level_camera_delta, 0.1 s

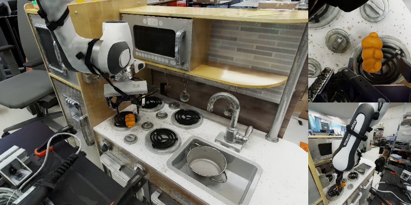R -123 436 625, -2 100 6, -99 -1 -14, 73. Camera 572, -3 53 85, 100 5 0

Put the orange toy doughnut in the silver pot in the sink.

R501523502500499500499
